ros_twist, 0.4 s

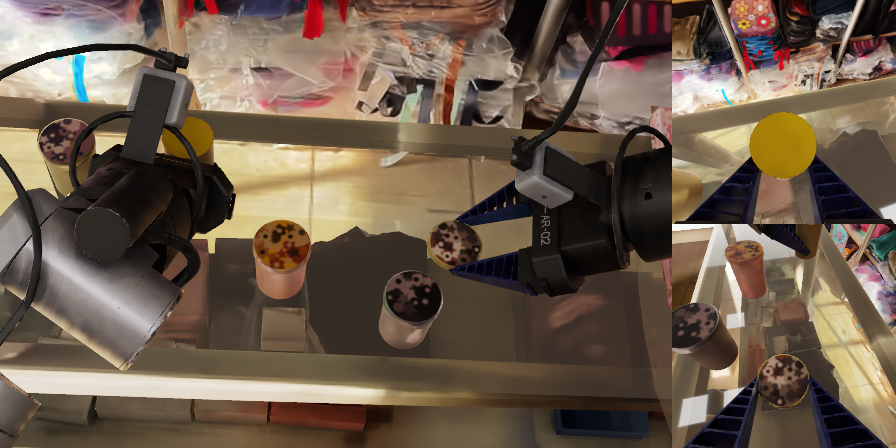R 378 13 27, 14 80 -59, 98 -17 0, 48. L 470 261 23, 77 -21 -61, -26 -96 0, 41. Camera -1 203 738, 49 -9 -87, -5 -100 8

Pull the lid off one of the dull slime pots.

right_twist: {linear: {x: -0.004, y: -0.024, z: -0.033}, angular: {x: 0.00, y: 0.00, z: 0.00}}
right_gripper: {position: 0.005}
left_twist: {linear: {x: 0.007, y: -0.002, z: -0.013}, angular: {x: 0.00, y: 0.00, z: -0.01}}
left_gripper: {position: 0.000}
